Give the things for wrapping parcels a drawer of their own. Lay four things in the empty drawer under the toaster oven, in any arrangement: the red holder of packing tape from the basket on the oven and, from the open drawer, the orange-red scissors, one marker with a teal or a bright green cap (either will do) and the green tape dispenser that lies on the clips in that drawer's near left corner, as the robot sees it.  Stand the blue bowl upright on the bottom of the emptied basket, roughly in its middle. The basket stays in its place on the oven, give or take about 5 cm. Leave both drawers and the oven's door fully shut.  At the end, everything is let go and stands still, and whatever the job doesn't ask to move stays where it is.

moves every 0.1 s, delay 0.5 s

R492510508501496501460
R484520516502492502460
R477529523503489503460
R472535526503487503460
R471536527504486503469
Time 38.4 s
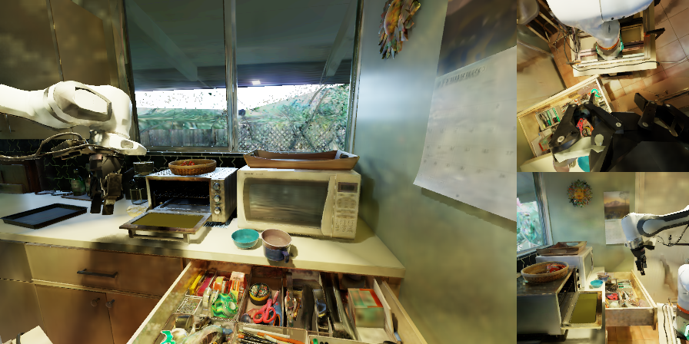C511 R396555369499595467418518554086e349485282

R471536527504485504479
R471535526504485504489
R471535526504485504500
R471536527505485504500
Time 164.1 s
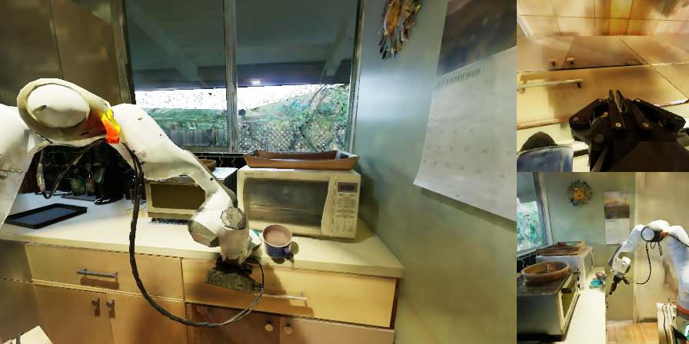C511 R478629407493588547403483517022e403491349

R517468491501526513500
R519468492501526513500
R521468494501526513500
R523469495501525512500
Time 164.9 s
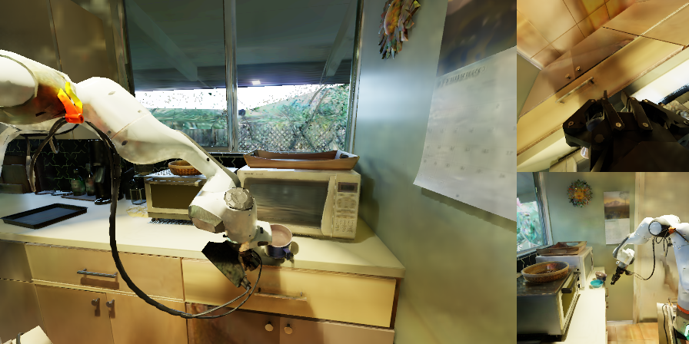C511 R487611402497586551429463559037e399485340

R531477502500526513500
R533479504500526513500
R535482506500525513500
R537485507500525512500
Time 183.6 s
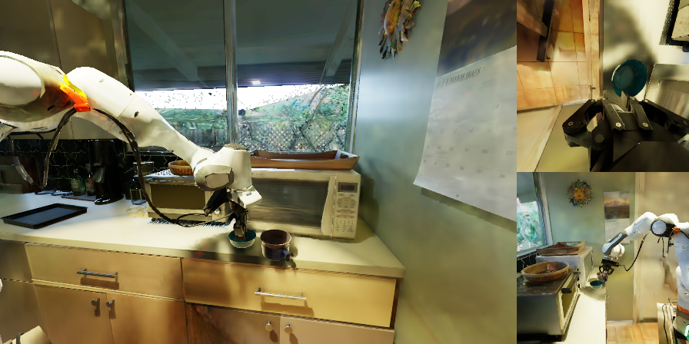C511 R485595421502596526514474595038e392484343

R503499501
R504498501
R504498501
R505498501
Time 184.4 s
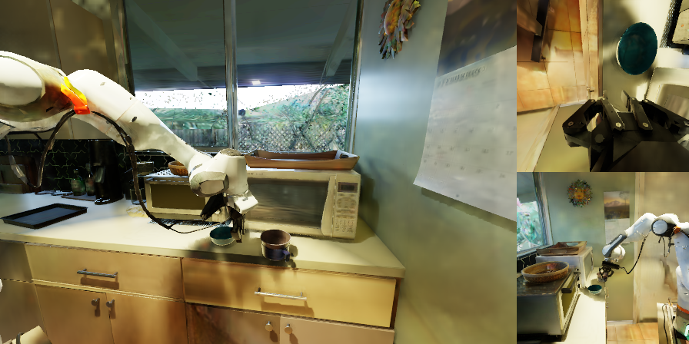C511 R483598422504596529514471595038e392484343

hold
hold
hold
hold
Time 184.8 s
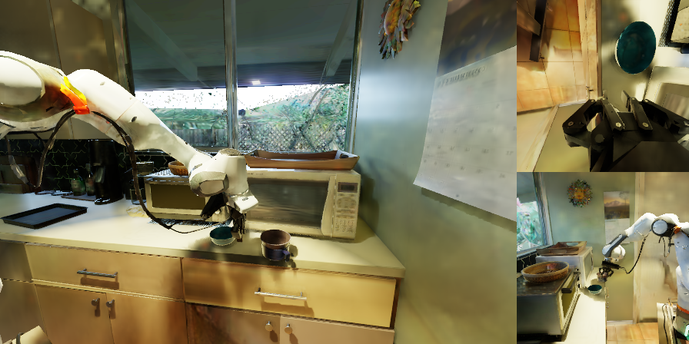C511 R483597422504595530514470594038e392484343

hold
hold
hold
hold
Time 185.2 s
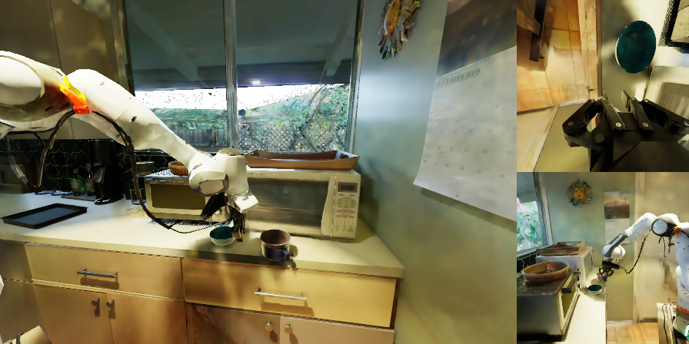C511 R483598423504595529514470594038e391484343

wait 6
R487500504
R473500507
R460500510
R451499509
R445498506
R444496504
R451498502
R459501501
R473507499
R484513498
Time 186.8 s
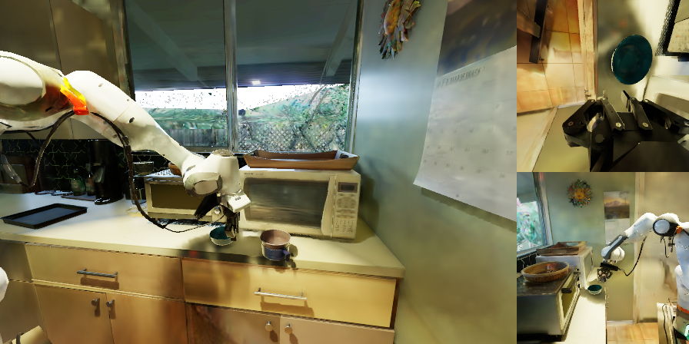C511 R472599428504596529513471595038e388483342

R491519500
R495525503
R497527505
R499527505
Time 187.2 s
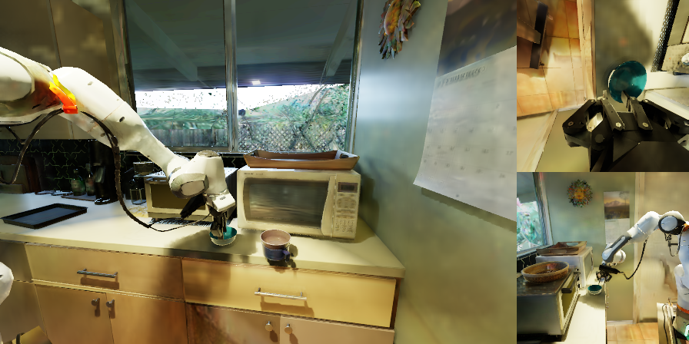C511 R462600430504596529513470595038e386482340

R500519503500500500462
R501510502500499500462
R502502502501499500465
R502498502501500500476
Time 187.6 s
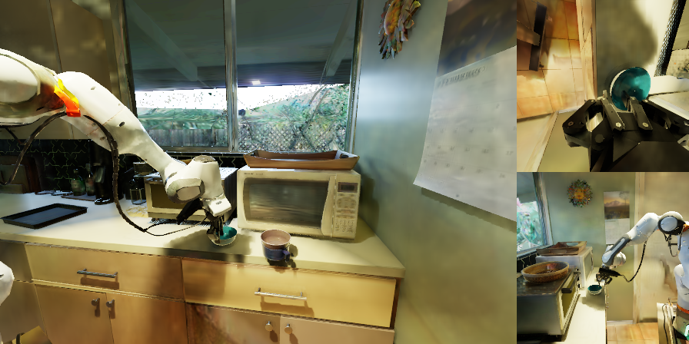C511 R460607431504596529514470594038e386483343

R502498501501500500486
R500499500501500500494
R498501498500500501495
R498502497500500501495
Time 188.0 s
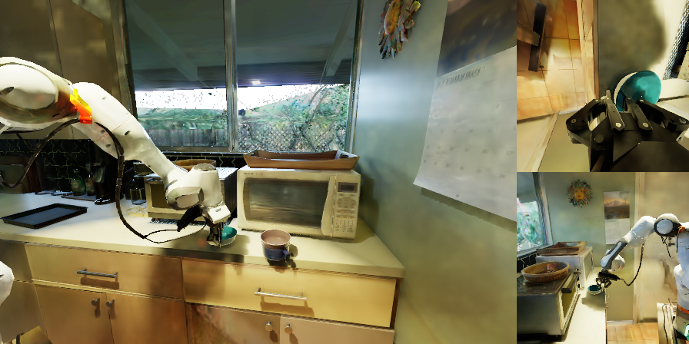C511 R460611431504596528514471595014e387484346

R498501497500500500495
R498501497
R498501497
R498501497
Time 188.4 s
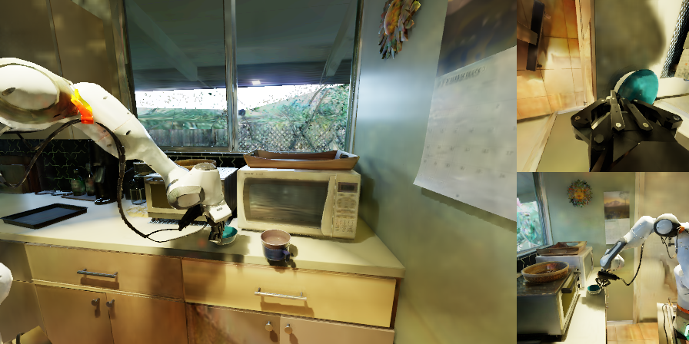C511 R461610432505595529514470594005e387484347

R498501497
R498486497
R498470497
R498461498
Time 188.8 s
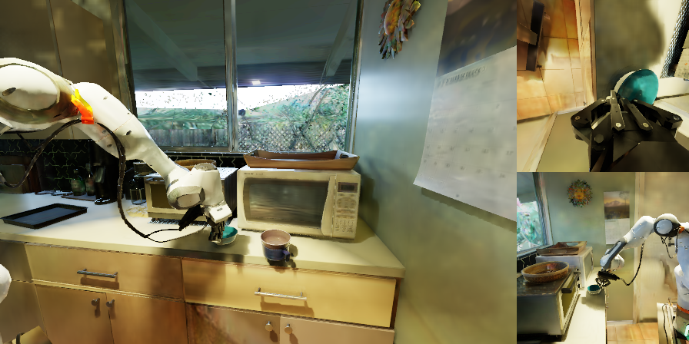C511 R461610432504595530514470594005e387484346

R498454499
R497463499
R498474499
R498485499
R499492499
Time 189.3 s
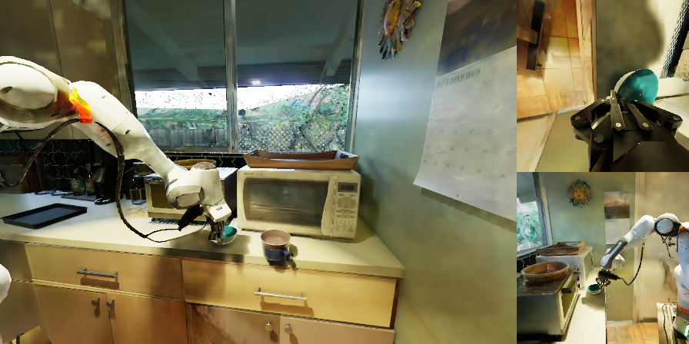C511 R461607432505596529513470595005e387483344

R499494500
R499493500
R500493501
R500493502
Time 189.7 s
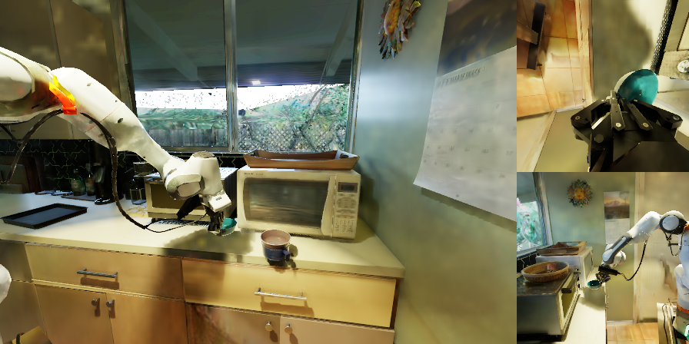C511 R460600432505595531513469594005e386481339

R500494503
R501497502
R501499502
hold
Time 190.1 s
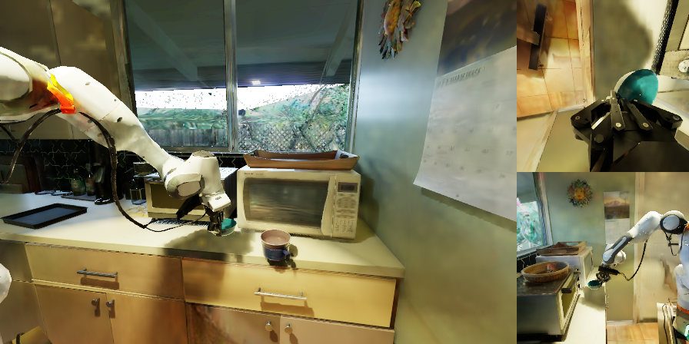C511 R460600431505595529514470594005e386481338

R501501501
R501502501
R501502501
R501502501
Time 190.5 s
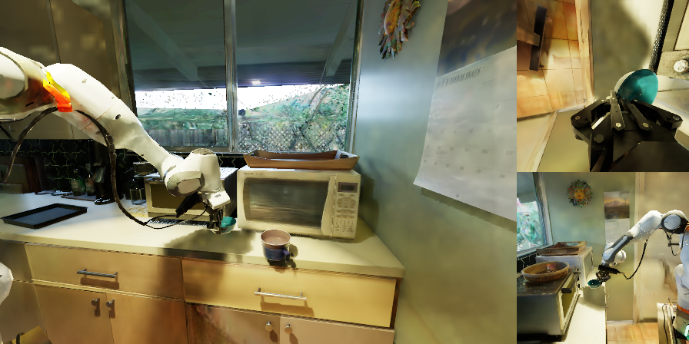C511 R460598432504595530514470594005e385481338

R501502501
R501502501
R501502501
R501502501
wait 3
R493482500
R485464500
R475444500
R467428499
R462420496
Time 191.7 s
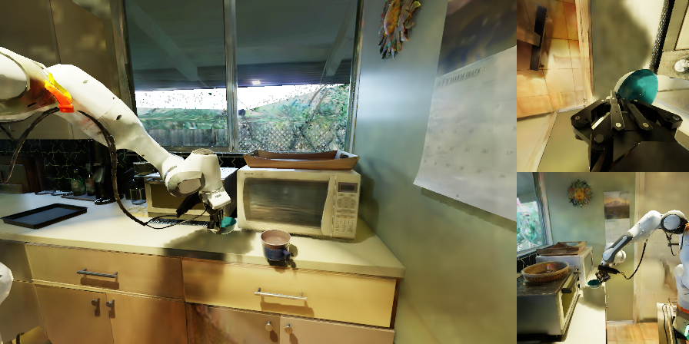C511 R460598432504596529514470594005e385480337

R460418494
R460419493
R461422493
R462424495
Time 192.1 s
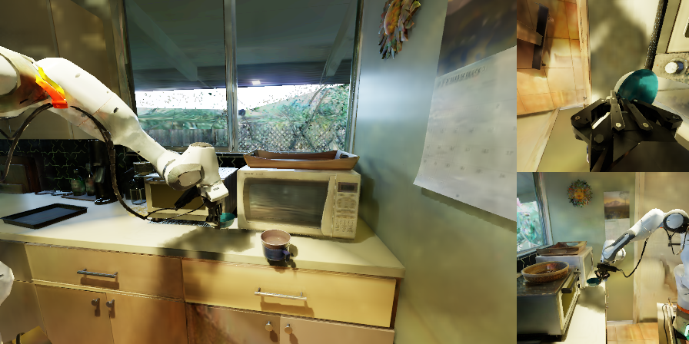C511 R457588434506596528513472595005e383479332

R464426497
R464430505
R465434513
R468446521
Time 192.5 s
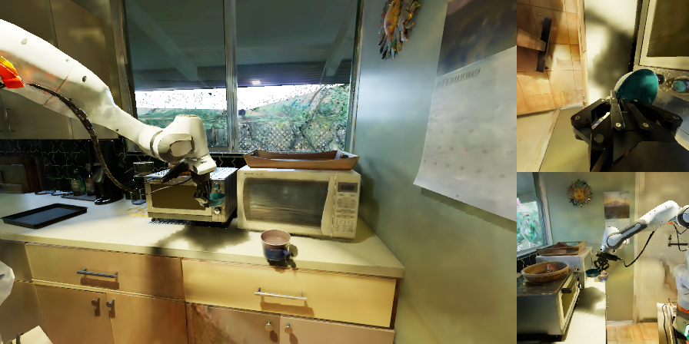C511 R446564434505596529514471595004e379476318

R472458526
R477470532
R480478537
R483485542
